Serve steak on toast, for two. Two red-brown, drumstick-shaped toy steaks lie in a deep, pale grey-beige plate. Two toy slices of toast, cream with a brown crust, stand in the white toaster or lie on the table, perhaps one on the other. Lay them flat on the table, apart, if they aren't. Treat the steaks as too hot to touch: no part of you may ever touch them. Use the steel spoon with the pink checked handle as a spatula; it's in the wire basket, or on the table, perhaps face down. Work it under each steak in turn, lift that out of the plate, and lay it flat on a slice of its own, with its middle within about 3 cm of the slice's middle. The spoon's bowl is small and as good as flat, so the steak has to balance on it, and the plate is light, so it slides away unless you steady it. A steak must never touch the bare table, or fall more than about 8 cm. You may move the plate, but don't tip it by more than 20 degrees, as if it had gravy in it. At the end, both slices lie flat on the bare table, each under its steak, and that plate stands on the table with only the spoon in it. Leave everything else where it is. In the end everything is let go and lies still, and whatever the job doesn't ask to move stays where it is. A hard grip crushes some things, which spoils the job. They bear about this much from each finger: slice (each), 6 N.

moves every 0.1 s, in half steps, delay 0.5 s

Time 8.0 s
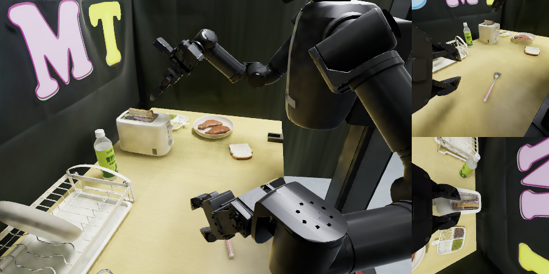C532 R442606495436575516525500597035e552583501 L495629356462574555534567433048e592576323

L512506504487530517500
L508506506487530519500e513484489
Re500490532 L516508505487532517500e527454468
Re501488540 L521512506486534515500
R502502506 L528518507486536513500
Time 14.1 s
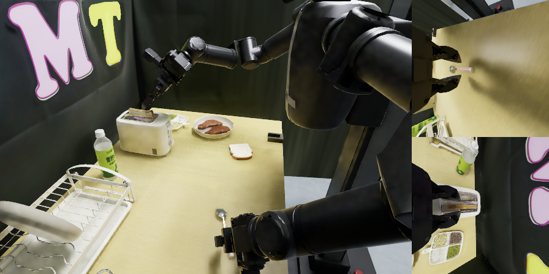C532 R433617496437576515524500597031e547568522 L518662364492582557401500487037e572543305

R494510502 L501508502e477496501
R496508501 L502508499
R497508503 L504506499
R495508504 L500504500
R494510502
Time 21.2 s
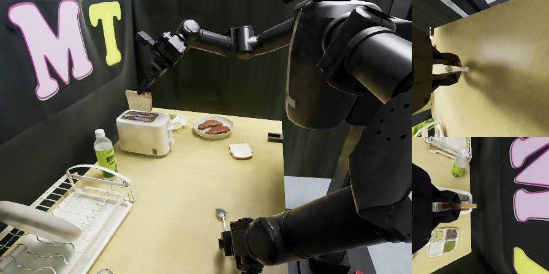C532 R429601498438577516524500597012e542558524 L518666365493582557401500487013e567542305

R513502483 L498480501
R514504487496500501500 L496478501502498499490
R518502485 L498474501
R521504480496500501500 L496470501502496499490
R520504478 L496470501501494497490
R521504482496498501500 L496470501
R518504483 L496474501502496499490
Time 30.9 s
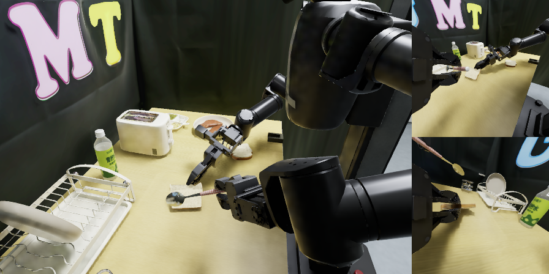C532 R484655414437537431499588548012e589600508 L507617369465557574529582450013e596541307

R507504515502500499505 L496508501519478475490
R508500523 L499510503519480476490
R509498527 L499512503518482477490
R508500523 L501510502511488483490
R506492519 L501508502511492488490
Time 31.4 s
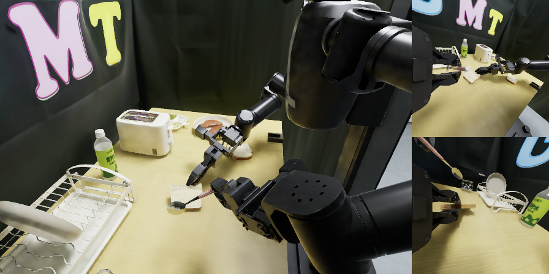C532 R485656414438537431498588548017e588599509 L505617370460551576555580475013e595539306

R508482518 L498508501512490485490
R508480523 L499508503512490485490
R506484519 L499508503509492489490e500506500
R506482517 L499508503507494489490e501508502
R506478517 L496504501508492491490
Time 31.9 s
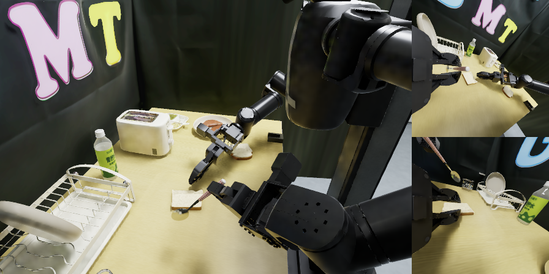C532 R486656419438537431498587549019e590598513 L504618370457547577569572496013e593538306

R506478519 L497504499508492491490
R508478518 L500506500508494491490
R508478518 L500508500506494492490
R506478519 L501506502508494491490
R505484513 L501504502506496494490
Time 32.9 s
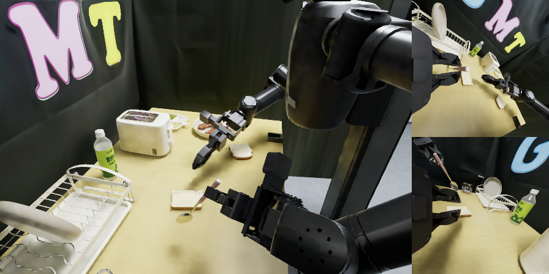C532 R489645429437537431498587549019e596594524 L502619370453542578580558517013e591539305

R508482523500500500500 L501508502506496492490
R508482523 L501506502506496492490
R505488515 L501506502504498494490
R506492517501496502500e508494510 L500506500504496494490
R512494521501494504500e510490516 L498504501508494491490
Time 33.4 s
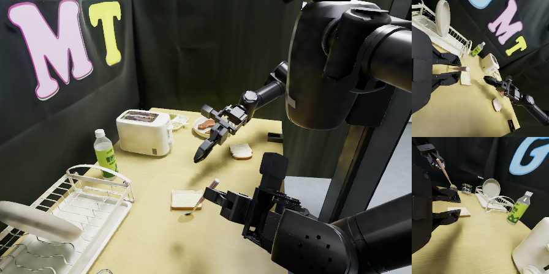C532 R491640435437537431498587549019e598592528 L502619370452540578582552523013e590539305

R507492532503496503500 L499506503509494490490
R509492527503494503500 L501508504508496491490
R508490525504494505500 L499506503508496491490
R506490523504496505500 L499504503508496491490
R508494523504494505500 L501506504508496491490
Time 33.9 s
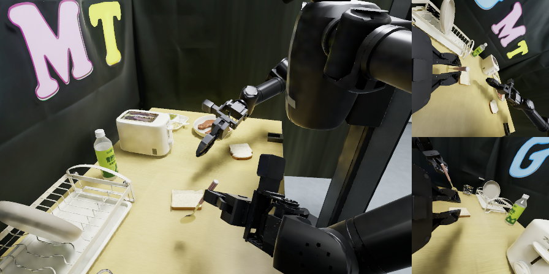C532 R492638439439537430495586550019e599590532 L501620370451539578584546530013e589539305

R508496525504490507500 L499506504509494490490
R508498529506490506500 L499506504511494490490
R507500532506492506500 L499506504509496490490
R508500531507490508500 L499508503509496489490
R505500520504494505500 L501504502506496492490
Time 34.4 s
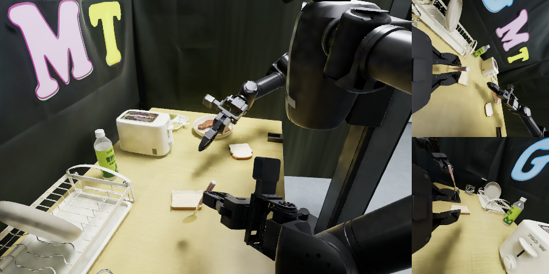C532 R495637445441537428488584553019e601586538 L501621370450537578585537537013e587539305

R505502520504496505500 L501504504506496494490e503506501
R510500524504492507500 L499504503509496490490
R510500530506490506500 L498508501509494490490
R508500529506490506500 L499508503509494490490
R508500529506490506500e504486511 L499506504511494490490
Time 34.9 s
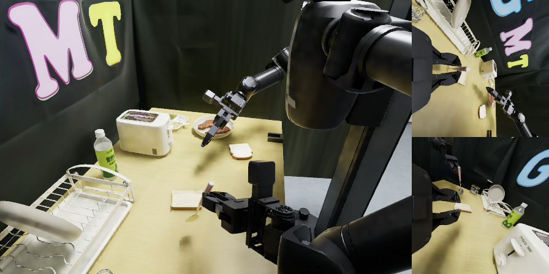C532 R497636452446538425477579556019e600580543 L500622371449534579586526545013e585540304

R506502519503494503500e504494507 L499504504506498494490
R503500522504496505500 L499506503504500494490
R510502524504492507500 L499506503508498491490
R510500528506492506500 L499508503508496491490
R508500529506492506500 L499508504508496491490
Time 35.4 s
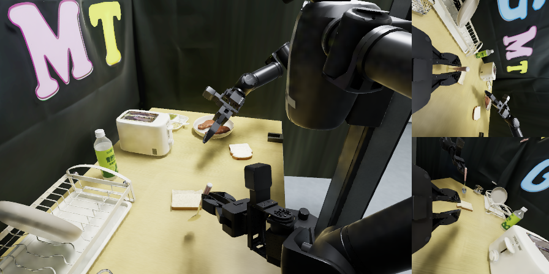C532 R500636458451539422467575558019e600577547 L499623371447532578584515551013e584541305

R511498526505490509500 L499508503509496490490
R508500516504494505500 L501508502506498494490e501510502
R506500519504494505500 L503512501e503514503
R510500522504490507500 L499516498502498499490
R510500528506490506500 L501520497503498497490
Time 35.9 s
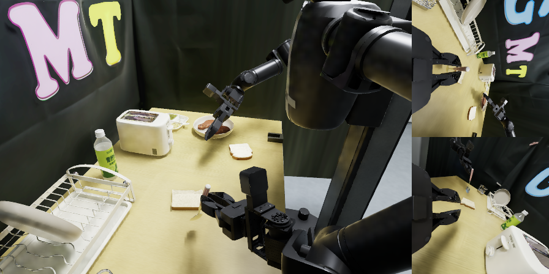C532 R502636464454540421459569559019e601574549 L499624371446530579583507555013e583542305

R510500528506492506500 L503520497
R510498528505490509500 L502518499501500497490
R506500517502494506500 L500512500
R506500517503496503500 L504512494
R512498521504492507500 L509516489
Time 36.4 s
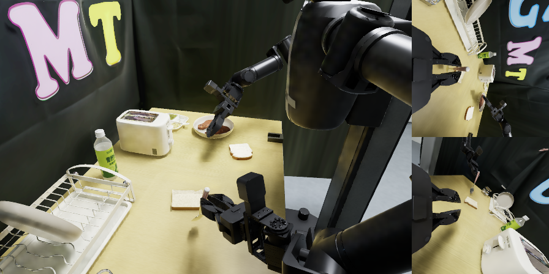C532 R505636469459542419449563558019e601571552 L499627371446529579582502557013e582544305

R510498528505490509500 L510518486
R511500526506490506500 L508518487
R511500526506490506500 L508518487
R506496517502494506500 L506514492
R506498519502494506500 L509518489
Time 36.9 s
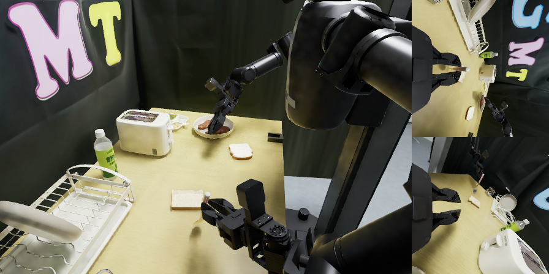C532 R507636476463544418440556557019e602567554 L500631369446529579582500557013e582548306

R512500521504490507500 L514522485
R512500528506490506500 L516526480496498495490
R510498528507490508500 L516530480496498493490
R510498528505490509500e508494504 L519528481496500495490
R508500516501494504500e506500500 L514522487
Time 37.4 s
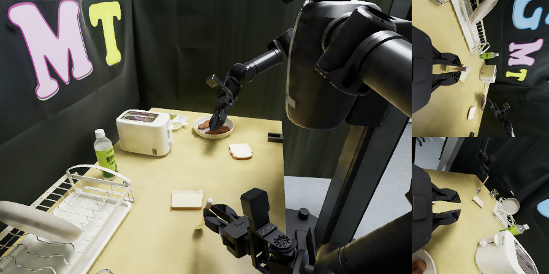C532 R509636481467545417433551555019e602564556 L501633368446528579583501556013e584551307

R508498516502496506505 L511518488497500497490
R511498520504492507505 L511520488495500498490
R513500527506490506500 L514522485494500496490
R511498526505490509500 L514522485496500495490
R509496527505490509500 L514524485496502495490e510508505
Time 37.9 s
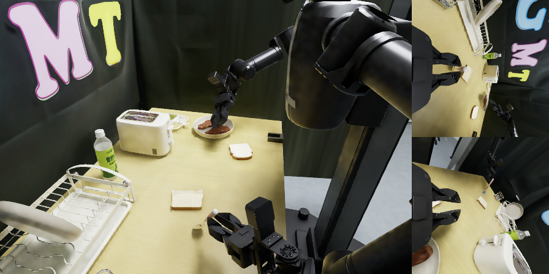C532 R512637488471549418425542551020e603562557 L504637363445531578582500557013e585552308

R508498516503492503500 L509518489
R508498518504492505500 L507518489497498497490
R512498521504490507500 L506520487495500498490
R513500527504490507500 L510524486494500496490
R513500525504490507500 L510526486494500496490
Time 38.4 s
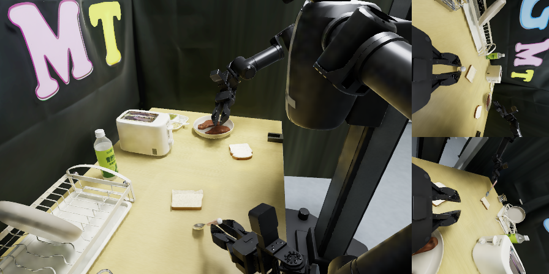C532 R514637494475552418418534546024e604560558 L507642360447534578583500556013e586553308

R513500527505490509500 L510526486494500496490
R508498516502494506500 L507518489
R510500518503494503500 L508518491
R513498521504490507500 L508524491497500497490
R513498527505490509500 L509526490494498496490
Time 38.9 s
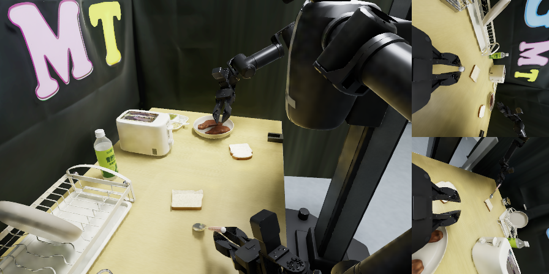C532 R517637500479555419412527540024e605558559 L508646357448538576582501557013e587555309

R513498527504490507500 L509526490494500496490
R513500527506488506500 L509526490496500495490
R508498516504492505500 L506520494
R508496516502494506500 L507518496
R512496521504490507500 L506520494497500497490
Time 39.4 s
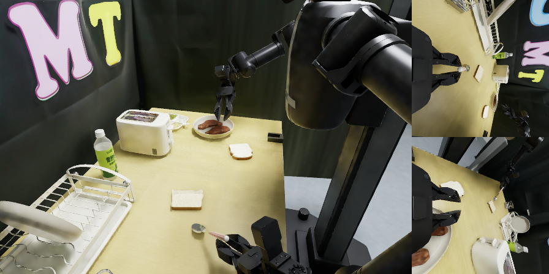C532 R519637505482557420408520535024e605557559 L509650355448541575582501557013e588557310

R514500529507490508500 L504522494495500498491
R512496528505490509500 L504522494495500498500
R513498527504490507500e506502498 L504522494
R508498518502494506500e506504498 L504516494497500497500
R507496515502494506500 L503514497
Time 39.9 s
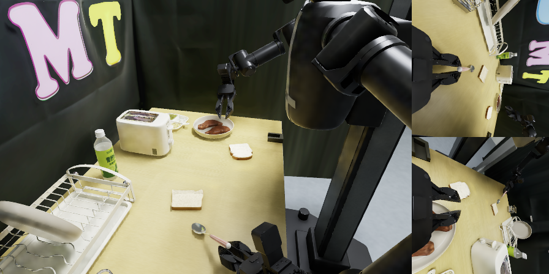C532 R522637511486561422405513528024e605555560 L511655354449544574582500557000e588559311

R513498519504490507500 L501514497e506512506
R513498525505488509500 L501516497497500499500
R513498527504488507500 L501516496
R512496528504490507500 L501514496497500497500
R506494517502494506500 L501512497
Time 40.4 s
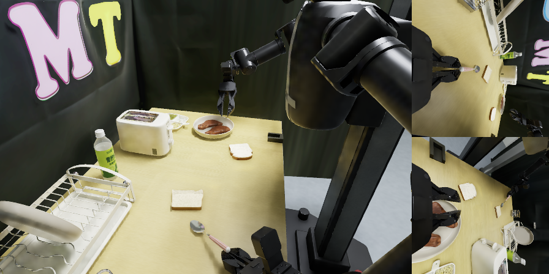C532 R524637517488564425402505520024e606555560 L512659353450547572582500557000e588561312

R508496518504492505500 L500506500
R510496522505490509500 L502506499
R509496527505490509500 L504508499
R512498528507490508500 L502508499
R512496528505488509500 L502506499
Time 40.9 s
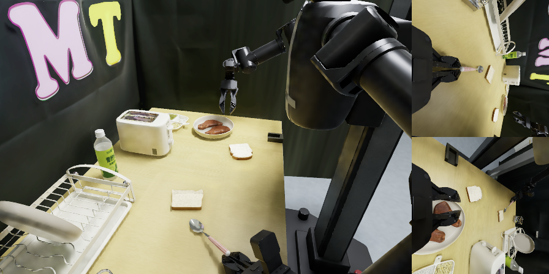C532 R526638523490567427401500513024e606555560 L512662352450549571582500557000e589563313

R508494516502492506500 L502504499
R506496517504494505500 L502502499499500498514
R509496520505490509500 L501502502499500498508
R512496528505488509500 L500502500498502501506
R512496528505488509500
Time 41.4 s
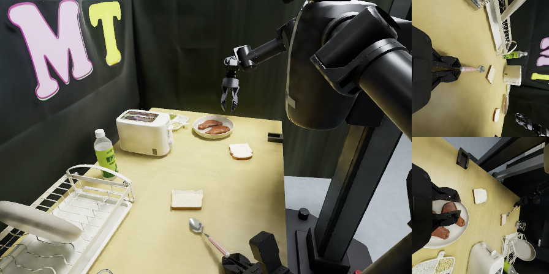C532 R529638530493571430400492502024e606554560 L512664351450549571582500557000e589564313

R509496527505490509500
R508496516504494505500
R507498515502492506500 L500500500500500500516
R511498520503490508500 L500500500500500500516
R509500527505490509500 L500500500500500500512
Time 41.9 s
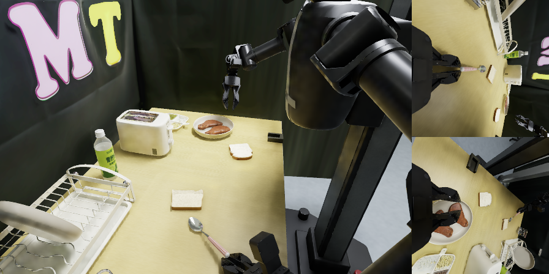C532 R532638536494575434401486493024e605554560 L512664351451550571582500557007e589564313

R509500527505490509500 L500500500500500500505
R508500525504490507500
R508504518504492505500 L502498499500500500514
R505508513501496504500 L502498499500500500513
R505510509e495520491 L499498498500500500510
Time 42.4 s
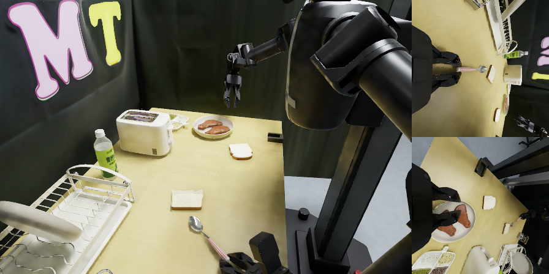C532 R534639541495577437403481485024e604555560 L512664351451550571582500557021e588564313

R505510509499496503500 L499496498
R504510507 L499496498
R503508508501498504500 L502496499
R502504506
R504502505 L499498498
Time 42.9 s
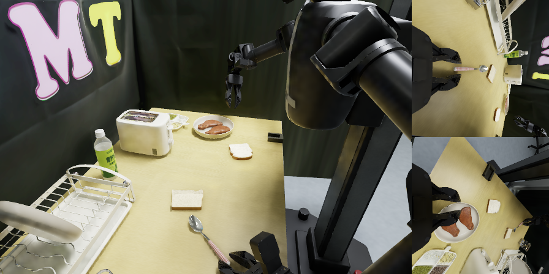C532 R536641547495579439405479479024e602558559 L513664351451550571582500557034e588564313

R503502503
R503502501 L501494497
R503504501 L503492497
R503504501 L503492497
R502504499 L502492495
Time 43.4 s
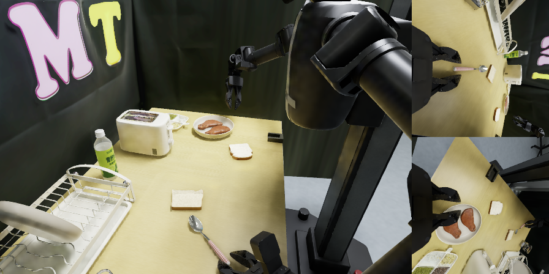C532 R537644549495580440405478479024e601561557 L513663351451550571582500557035e589563313

R502504499 L502490495
R502504499 L502490495
R503504501 L503492497
L503496497
L503494497
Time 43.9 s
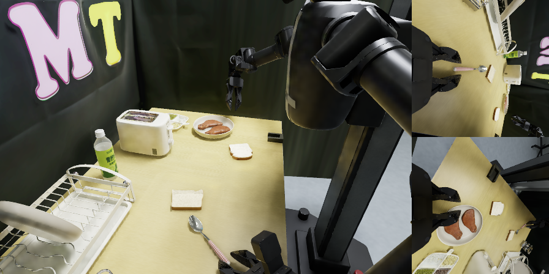C532 R537646549494580440405477479024e599563556 L513662350451550571582500557035e589561312

R501496497 L503492497
R501498497 L503492497
L501494497
hold
hold
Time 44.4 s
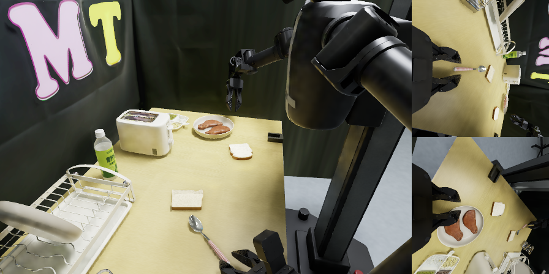C532 R537647550494580440405477479024e598564556 L514660350451550571582500557035e589559311

hold
hold
R499504498500496500500 L499500503503500501500
R497510499500492500500 L496502506505500502500
R492518494500492500496 L494508513510498505500
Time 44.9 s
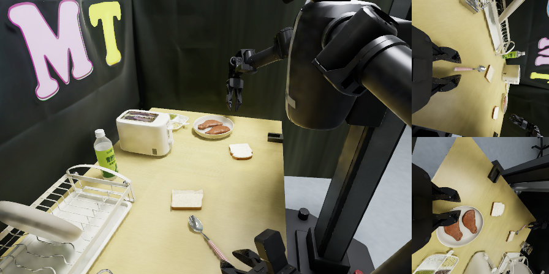C532 R537647550495579439405477477024e596565555 L514659349451550572583500556035e589560312

R489522493500492500500 L493510517513498508500
R489520493500492500500 L493510515511498509500
R490518491 L491510511509498508500
R492516490 L491508511508498506500
R499516490500498500500 L494508513510498505500
R497514491 L494506513510500505500
R496510493 L495508510506500504500
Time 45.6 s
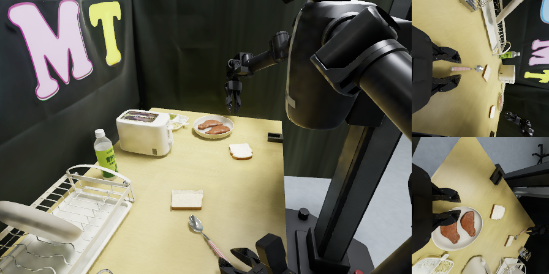C532 R537651548500579439407477470021e589568552 L513660352448542575582500557035e590567315

R498508494 L494506508503498503500
R499510492 L497508510505500502500
R499510492 L498508513505500502500
R501510491 L495508510505498502500
R500508494 L497506510
